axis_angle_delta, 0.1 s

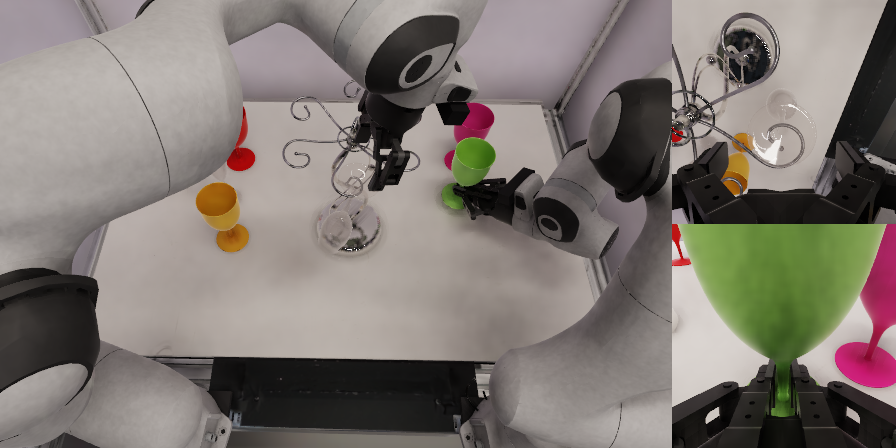R 514 -265 57, 63 65 -41, 72 -69 1, 10. L 334 -26 386, -4 23 -97, -98 -22 -1, 85. Camera -98 9 947, 50 2 -87, 3 -100 -1

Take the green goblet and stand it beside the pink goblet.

right position: 0.0 0.0 -0.5; rotation: -0.19 0.96 0.19 0.2; gripper: 0.0
left position: -0.1 0.2 -0.8; rotation: 0.84 0.54 0.10 0.2; gripper: 8.5
